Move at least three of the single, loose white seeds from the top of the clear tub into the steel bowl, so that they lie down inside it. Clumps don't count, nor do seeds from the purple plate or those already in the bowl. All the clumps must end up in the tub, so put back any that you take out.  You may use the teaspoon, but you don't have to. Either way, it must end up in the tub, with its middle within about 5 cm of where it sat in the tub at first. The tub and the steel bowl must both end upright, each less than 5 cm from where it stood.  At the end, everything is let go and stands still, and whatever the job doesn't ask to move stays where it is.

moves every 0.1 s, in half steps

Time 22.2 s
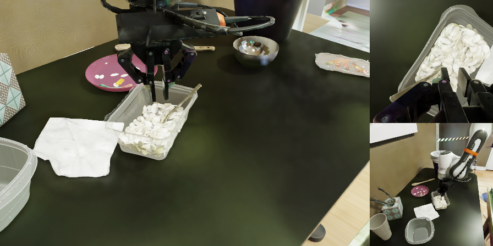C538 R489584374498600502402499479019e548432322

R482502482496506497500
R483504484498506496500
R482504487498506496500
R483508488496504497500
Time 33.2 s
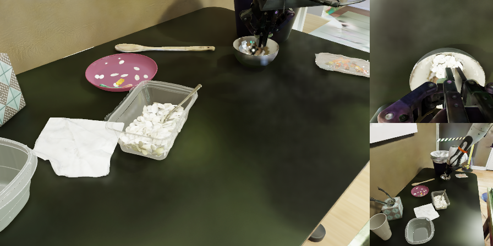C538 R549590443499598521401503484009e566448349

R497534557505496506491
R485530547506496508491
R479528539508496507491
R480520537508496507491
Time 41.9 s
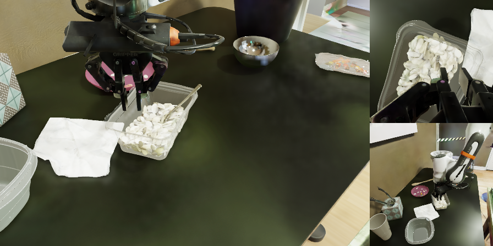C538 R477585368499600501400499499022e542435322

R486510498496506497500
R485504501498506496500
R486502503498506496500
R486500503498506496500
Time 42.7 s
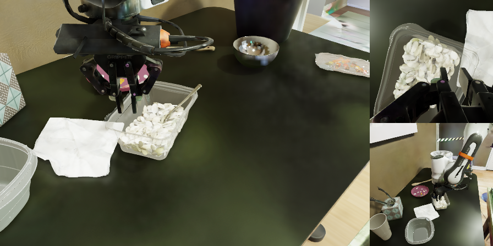C538 R475586368500600500400500501022e540436323

R504502503
R504500503
R503498501
R503498501
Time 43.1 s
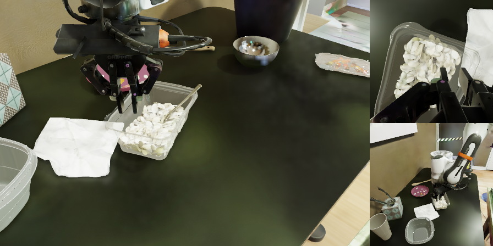C538 R475587368501600500400501502022e539437323

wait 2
R500516500
R498534501
R495552503
R490560507
R487558511
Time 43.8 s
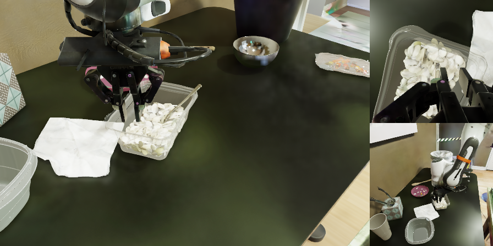C538 R476592367502600498400502502022e537439325

R487552511504498504500
R489542510504498504500
R491534509504498504500
R491522509504498504500
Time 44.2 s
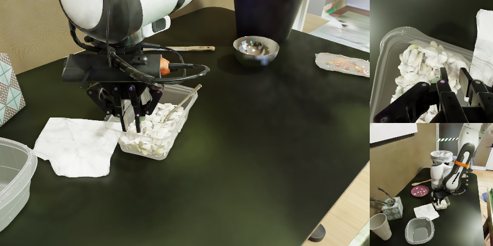C538 R476598367502600498400502502022e534443328

R493518508504498504500
R495518507506496504500
R496516506506496504500
R498516505504498504500
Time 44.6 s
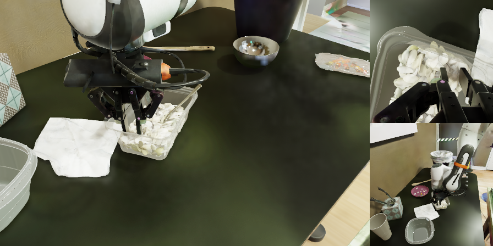C538 R476600368502600498400502502022e533444329

R497516504504498504500
R497514504504498504500
R497512504504498504500
R499510503504498504500
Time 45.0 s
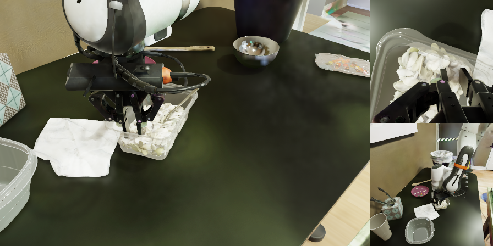C538 R476601367502600498400502502022e532444329

R497508504504498504500
R497506504504498504500
R497506504504498504500
R497506504504498504500
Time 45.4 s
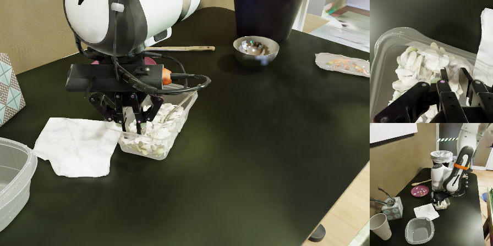C538 R476601368501600498400501502022e532445329

R501506502
R502504499
hold
R504500498
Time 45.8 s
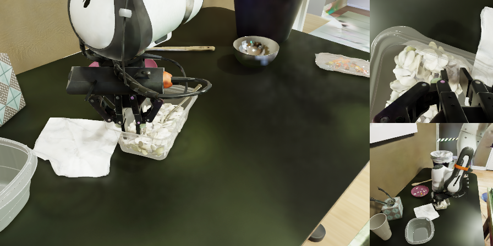C538 R475602368500600500400500501022e532445330

R504500498
R504500498
R504500498
R504500498
R504500498
R504500498
R504502498
R504504498
R504504498500500500477
R504504498500500500477
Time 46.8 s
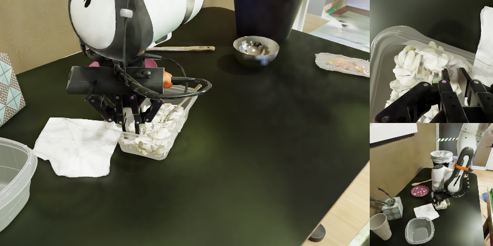C538 R475602368500600500400500501016e532445330

R504504498500500500480
R505504497499500498487
R505504497499500498487
R505504497499500498487
R505504497
R505504497
R505504497
R505504497
R505492497
R505480497
R505452497
R505422497
R519386515
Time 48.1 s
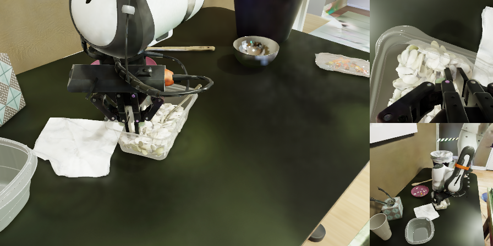C538 R476600368501600500400501501013e534443329

R528356535
R544374554501500502490
R557404561504498503490
R564438562
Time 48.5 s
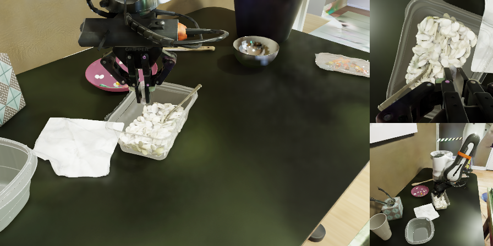C538 R481587376501600502400501503013e541437325

R547462541
R545472547503496501490
R542474553505496502490
R548472565508496503490
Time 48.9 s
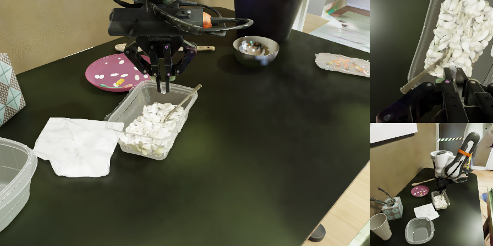C538 R490586384502600503400501503013e545436326

R536472558508494503490
R538472564508494503490
R538472568511494504490
R542472580511494504490
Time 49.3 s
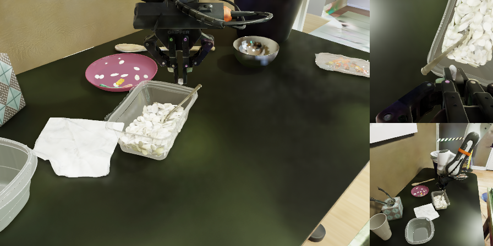C538 R499585393502600506400502504013e547436328

R532474569511494504490
R534476573511494504490
R534478577511494504490
R538478586511494504490
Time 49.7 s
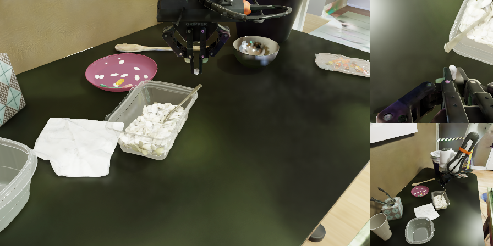C538 R507584402502599510400502504013e550436329

R528482575509494505490
R530484579509494505490
R532486582511494504490
R539486592513494503490
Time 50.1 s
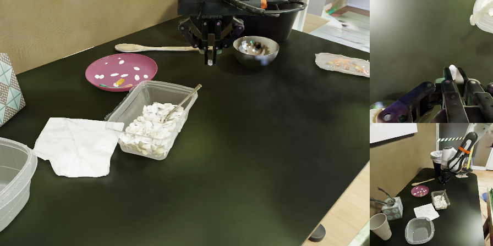C538 R514584409502599513400501504013e552437332

R528486580510494502490
R529486582510494502490
R531486585510494502490
R538484595512492501490
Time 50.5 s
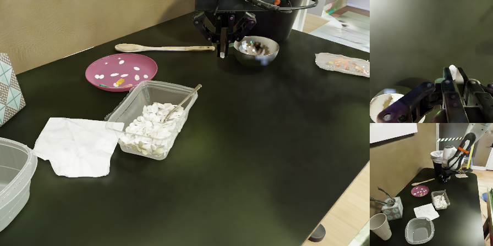C538 R521584418502599516400501504013e554438335

R531484581510492502490
R533486584510494502490
R535486588511494504490
R541484596513494503490
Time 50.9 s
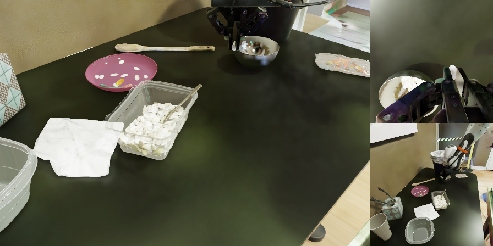C538 R530584429502598520400501504013e556441339

R532486582510494502490
R533486584508494503490
R535488588506494504490
R538488595506494504490
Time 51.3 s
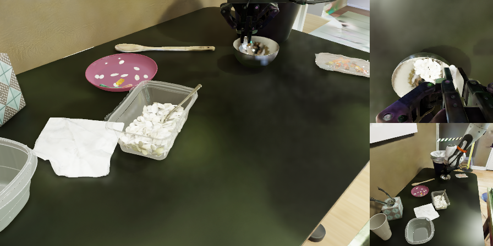C538 R537584437502597522400502503013e559443342

R526488581504496503490
R521510574502496504490
R513532567500496504490
R513548567500496504490
